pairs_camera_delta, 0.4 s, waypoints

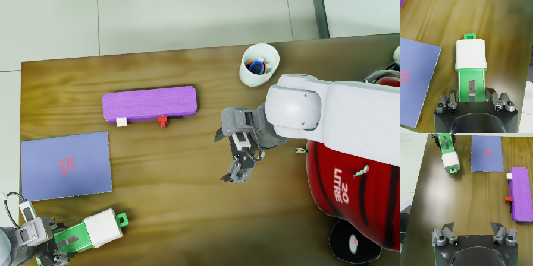R 40 54 1067, -38 32 87, -15 -95 28, 80. L -287 241 1165, 30 15 94, 39 88 -26, 56. Camera 1229, 0 -28 -96

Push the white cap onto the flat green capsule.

R: position x=+0 y=+0 z=+0 grip=+1 | L: position x=-5 y=+10 z=+14 rotation rx=-0.7 ry=-0.1 rz=-0.1 grip=+15
